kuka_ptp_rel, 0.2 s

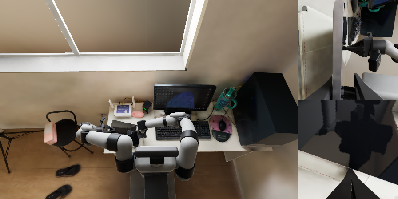R joints -52 5 -91 -98 30 70 -21, 258 94 28, -7 5 -100, 98 16 -7, 0. L joints -46 56 -88 -47 84 30 -97, 292 313 71, 7 -98 -21, -3 -21 98, 24. Camera -145 36 1300, 51 -1 -86, -1 -100 0

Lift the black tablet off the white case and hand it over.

R: PTP_REL {A1 -0.89, A2 2.66, A3 0.34, A4 -3.21, A5 0.30, A6 0.11, A7 0.03}
R: GRIP(13.0)
L: PTP_REL {A1 2.16, A2 1.87, A3 5.43, A4 -2.39, A5 -3.40, A6 1.52, A7 0.68}
L: GRIP(0.0)
